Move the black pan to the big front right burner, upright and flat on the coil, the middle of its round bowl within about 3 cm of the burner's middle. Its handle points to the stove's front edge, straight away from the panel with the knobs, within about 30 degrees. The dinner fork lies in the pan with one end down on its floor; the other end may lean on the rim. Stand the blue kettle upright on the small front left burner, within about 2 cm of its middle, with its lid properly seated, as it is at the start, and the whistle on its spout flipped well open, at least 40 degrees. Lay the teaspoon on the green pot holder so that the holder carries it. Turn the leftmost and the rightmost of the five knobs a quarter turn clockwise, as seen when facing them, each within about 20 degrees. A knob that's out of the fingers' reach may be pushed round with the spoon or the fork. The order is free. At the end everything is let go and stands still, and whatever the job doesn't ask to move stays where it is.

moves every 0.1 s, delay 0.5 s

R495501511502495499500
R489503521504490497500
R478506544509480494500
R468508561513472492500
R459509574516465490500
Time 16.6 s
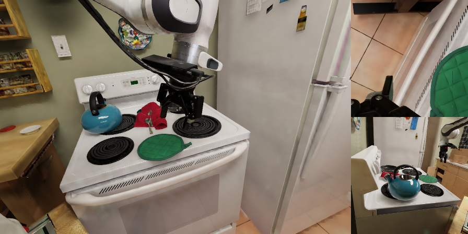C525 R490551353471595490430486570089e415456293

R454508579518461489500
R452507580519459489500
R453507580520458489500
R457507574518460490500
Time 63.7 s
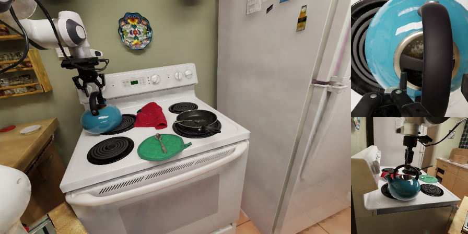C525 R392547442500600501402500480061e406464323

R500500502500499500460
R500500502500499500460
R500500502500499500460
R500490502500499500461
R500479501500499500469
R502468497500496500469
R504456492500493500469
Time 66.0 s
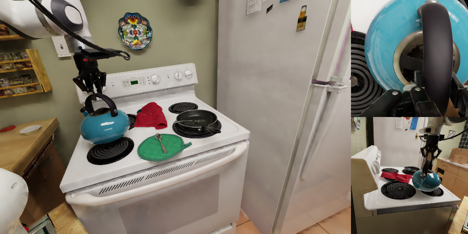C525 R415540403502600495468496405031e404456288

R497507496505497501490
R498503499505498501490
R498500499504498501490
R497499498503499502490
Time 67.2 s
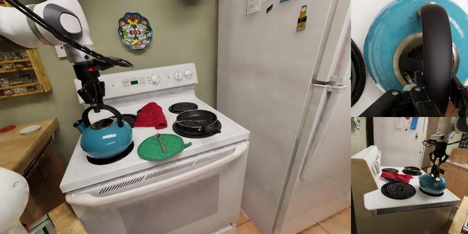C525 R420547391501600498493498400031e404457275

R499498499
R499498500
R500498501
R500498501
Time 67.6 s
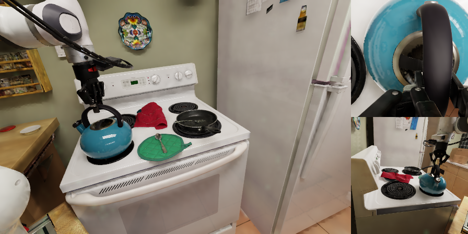C525 R419547391500600500494500400031e405457273

R500498501
R500498501
R500498501
R500498501
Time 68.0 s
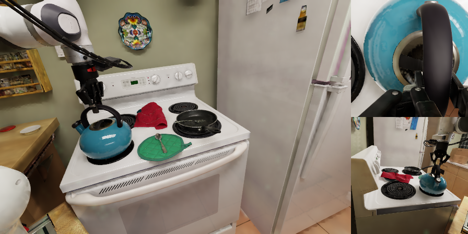C525 R419547390500600500494500400031e405457272

R500498501
R500498501500500499531
R500498501500500499531
R493490501500500499531
R487482502500500499530
R473482499499500494521
R463485498497501489512
R456502498496502478500
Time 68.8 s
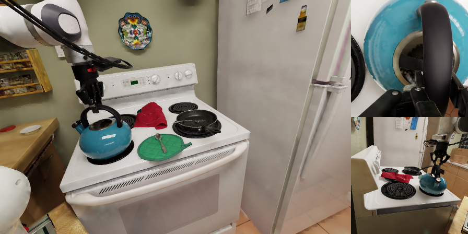C525 R419547390499600500494500400031e405457272

R456517498495502469500
R455530499495502460500
R454538502495502456500
R455540505495502456500
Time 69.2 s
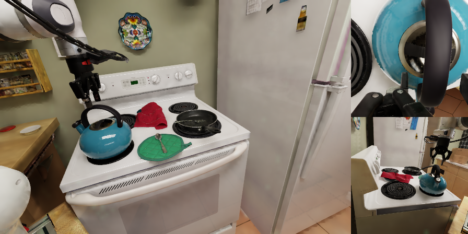C525 R413540392502600503495503400062e403458271

R456538510495503458500
R470536513496503466500
R482536516497503474500
R501536515498503485500
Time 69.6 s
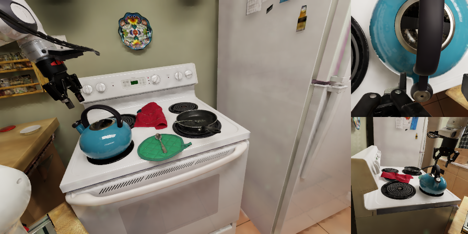C525 R398542390536593501496502400062e398458275

R514535512498502491500
R520530508499502495500
R522525505500501496500
R517519503501500497500
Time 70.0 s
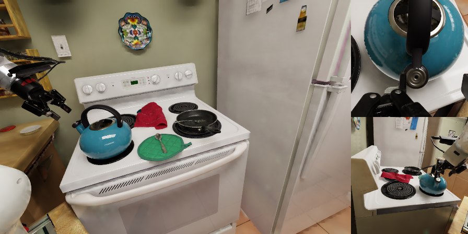C525 R386551389569573498496501400062e395457291

R511515502
R506513501
R504512501
R504512502
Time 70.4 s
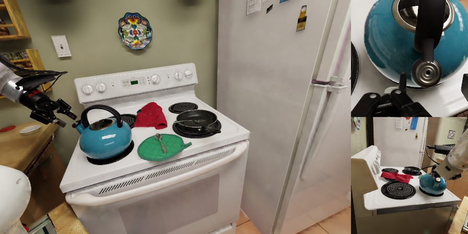C525 R390558391572569494493499400062e395458303

R504511502
R503510501
R502508500
R500505501
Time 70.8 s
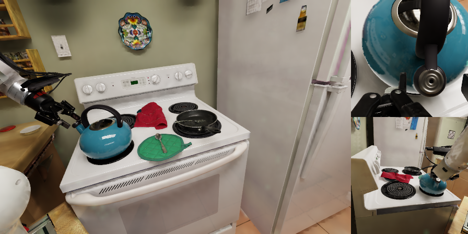C525 R392559391573568494493499400062e396458304

R499502501
hold
hold
R499498501
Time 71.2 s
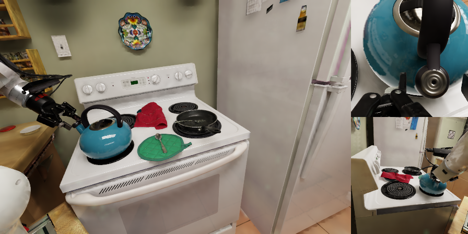C525 R393562392574567496494500400062e396458304

R499498501
R499498501
R499498501
R499498501
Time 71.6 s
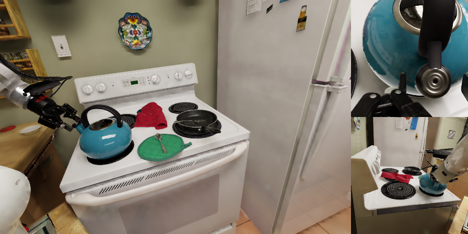C525 R393562392574567496494500400062e396458304

R499498501
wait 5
R501500499499500500460
R501500499499500500460
R501500499499500500460
R501500499499500500460
R500500499500500505460
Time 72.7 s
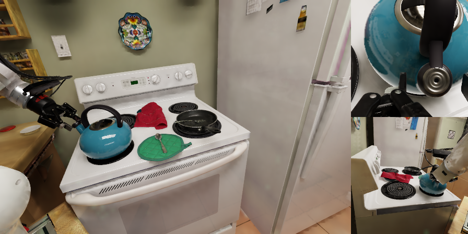C525 R393562392574567496494501400062e396458304

R499499499500500510462
R498499499500500518462
R498498498501500524462
R499497497502499527490
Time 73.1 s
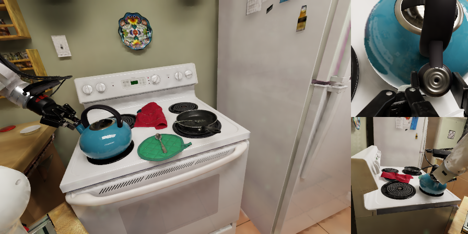C525 R393562392574567496494501400038e396458304

R500497495503498527490
R501497494503498527490
R501497494504498526490
R501497494504498526490
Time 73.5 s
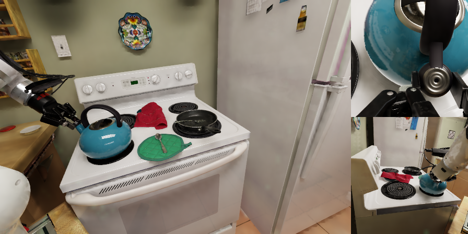C525 R391562393565576495493499400038e396457300

R501497494504498526490
R502497494504498526490
R502497494504499526490
R502497494504499526490
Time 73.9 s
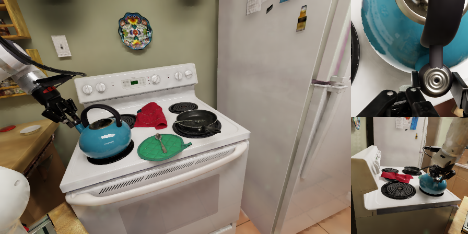C525 R390561394542591495492498400038e397456290

R501498494504499526490
R501499494504499523490
R501500495503500520490
R501501495503500513490
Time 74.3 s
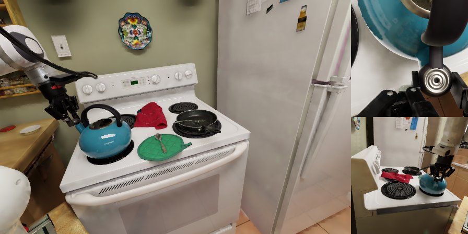C525 R390560394516599497493498400038e399456283

R501502495502500507490
R500502495502500503490
R500503495502500502490
R500502496502501502490
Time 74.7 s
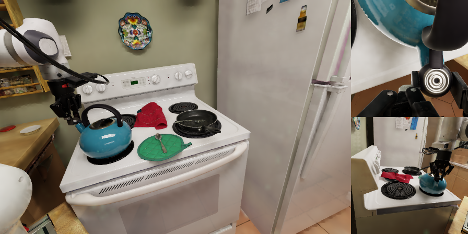C525 R390559393492600499494498400038e402456279

R500502496502501502490
R500502496
R501501496
R500501497
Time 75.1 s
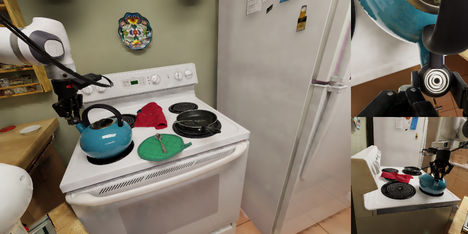C525 R390559393488599499495498400038e403456278

R500501498
hold
hold
hold
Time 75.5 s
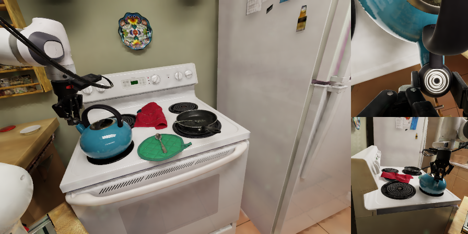C525 R390559393487599501494500400038e404457277

R500501499500500500522
R500501499500500500522
R496491499500500500522
R491479501500500500515
R484459509501506500488
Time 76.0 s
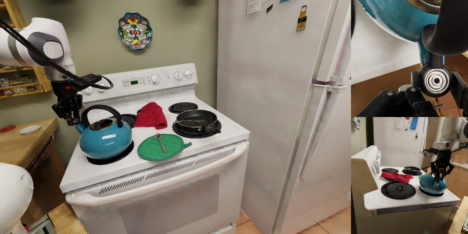C525 R390559392486599501494501400038e404457276

R480444515502511500482
R480439528503522499485
R482441537504531498495
R484447549505539500500
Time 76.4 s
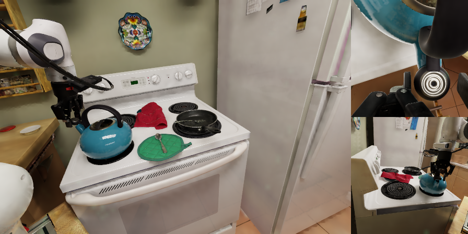C525 R390559391486599501494500400060e404457276

R486452558505543501500
R485461574508543506500
R483470590511542510500
R480484601514538514500
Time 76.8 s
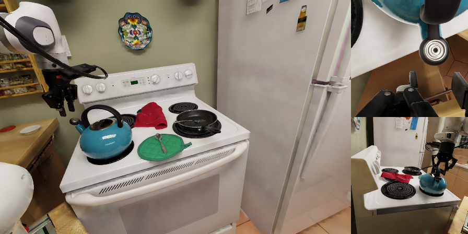C525 R384545396486599507476504403042e403457274

R477493607516534518500
R474500609518530520500
R473503609519527521500
R474507603517523519500
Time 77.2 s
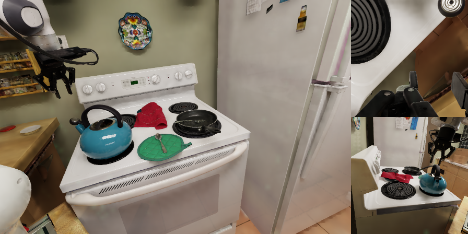C525 R380532412488597523437510423042e400457279

R474510597516520518500
R478518583511513513500
R480525572507508509500
R483526558504504505500
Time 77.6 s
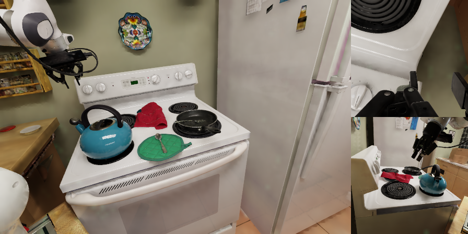C525 R374531440483587546414509451042e401457294

R485523548502502503500
R486517539
R488512533
R491505526
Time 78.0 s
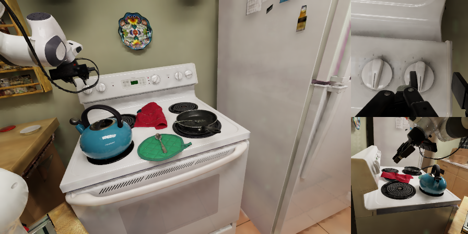C525 R369537461480577560406502467042e403460312

R493501521
R495498517
R496496515
R496496514
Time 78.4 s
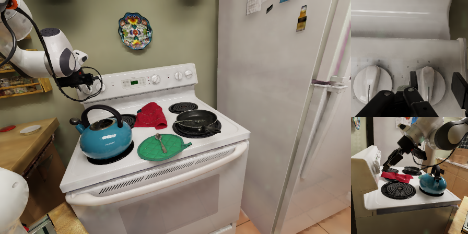C525 R366545470480577561405500468042e404464323

R496497513
R497499512
R498500509
R499501505
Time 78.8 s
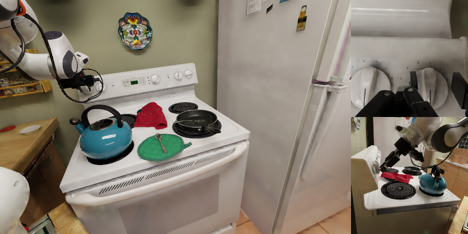C525 R365546472480577561405500468042e404465326

hold
hold
R500499498
R500499498
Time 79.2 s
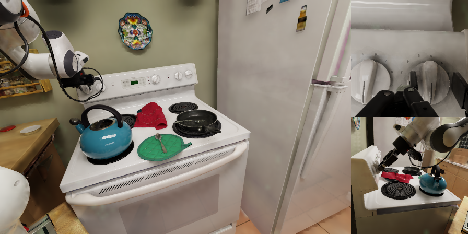C525 R364545475480576562405500468042e404466327

R501499498
R501499498
R501499498
R501499498
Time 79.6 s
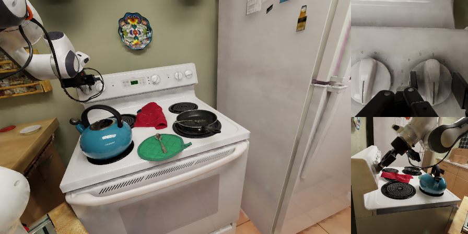C525 R364545476479576562405500468042e405467329

R501499498
R501499498
R501499497500500500460
R501499497500500500460
R501499497500500500461
R501500497500500500471
R501501497498502505480
R500500500500500500486
R500500500500500500486
R500500500500499499486
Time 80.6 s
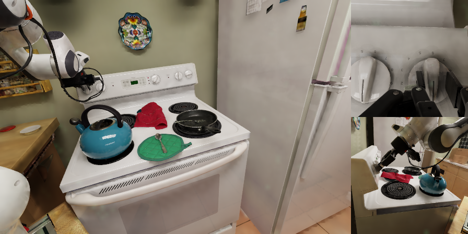C525 R364545476479575562405500468019e405467329

hold
R500500500499501504490
R500500500497503509490
R501500500494506518490
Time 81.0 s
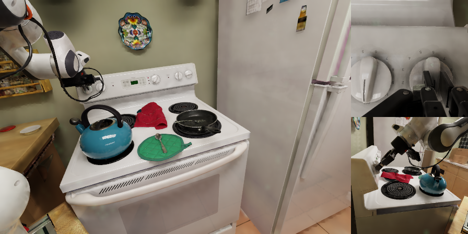C525 R364545476479575562405499469014e405466329

R501500499492507524490
R501500499490508528490
R501501499489508529490
R501501499489508530490
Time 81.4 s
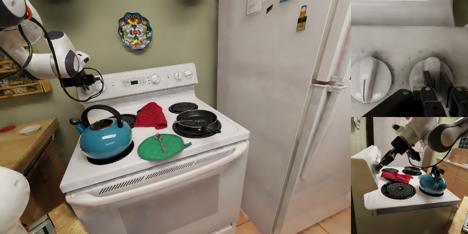C525 R364545476478575562404496471014e405467329

R501501499489509531490
R501501499489509531490
R501501499489509531490
R501501499489509532490
